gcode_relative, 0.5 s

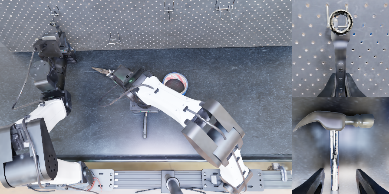R 250 34 20, -4 -4 -100, -3 -100 4, 41. L 460 307 176, 100 0 -7, 0 -100 1, 12. Camera 55 -9 872, 26 5 -96, 0 -100 -6

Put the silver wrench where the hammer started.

T1 G91 G1 X-1.5 Y-95.5 Z42.5 A8.9 B-10.1 C-6.3 S41.8
T2 G91 G1 X-42.6 Y-75.3 Z-0.7 A-13.6 B13.1 C-7.7 S0.0
